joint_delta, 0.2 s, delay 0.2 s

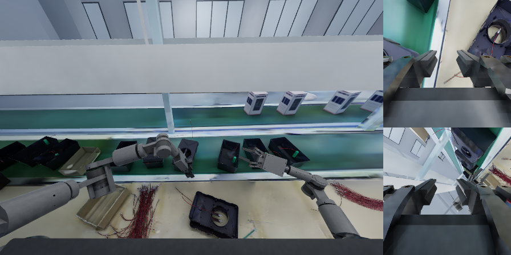R joints 90 -80 -61 -76 108 75 43, 559 -288 329, 49 87 -1, -67 36 -65, 40. L joints 38 89 -35 -77 -48 77 3, 529 13 179, 5 -38 -93, -98 -20 3, 38. Torso joints 147. Base. Camera 105 1 901, 77 1 -64, 0 -100 -1

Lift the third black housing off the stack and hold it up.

R500500500500500500500501 L498530531569396425770502 B500500500
